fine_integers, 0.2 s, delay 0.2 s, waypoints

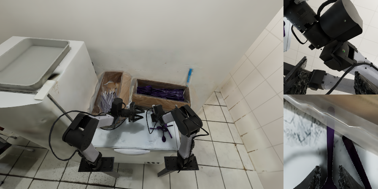R 365 -134 23, 54 12 -83, 23 -97 1, 23. L 273 -18 221, 1 -98 -17, 28 -16 95, 55. Camera -116 12 940, 62 -3 -79, -1 -100 3
36501,-13450,2315,-29283,-3481,-8946,2347,27275,-1757,22081,17299,2519,-1983,5509

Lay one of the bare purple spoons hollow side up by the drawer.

37395,-13169,1486,-29202,-3439,-8883,2400,27244,-1742,22104,17224,2518,-1989,5574
